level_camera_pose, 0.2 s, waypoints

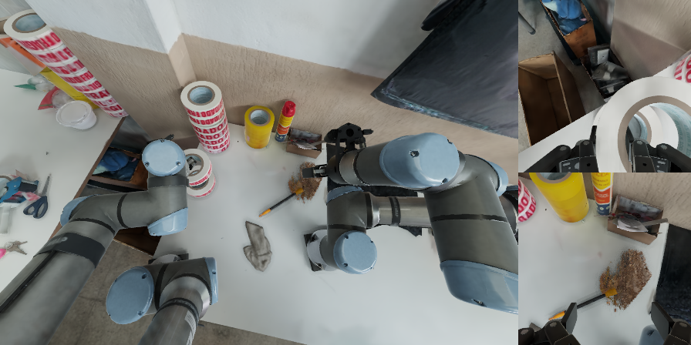R 225 481 208, -5 94 34, 99 0 15, 87. L -253 606 228, -26 94 23, 66 0 75, 34. Camera 751, 6 92 38, 100 -7 0
R556620302495594534599500515087 L437652307474594523566500575034

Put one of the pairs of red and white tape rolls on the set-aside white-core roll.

L436666303474594522566500575000
